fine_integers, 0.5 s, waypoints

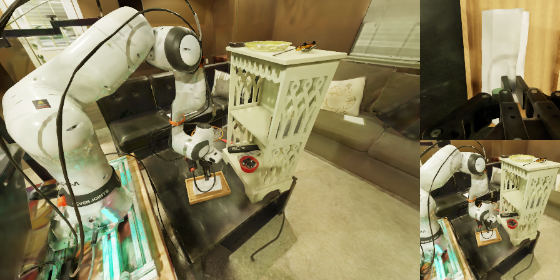R 422 127 114, -2 -2 -100, 27 96 -3, 9. Camera 138 -424 824, 40 71 -58, 86 -51 -3
42182,12667,11363,-4335,-30955,405,853

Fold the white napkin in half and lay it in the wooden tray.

42764,13250,9563,-3863,-31184,41,1
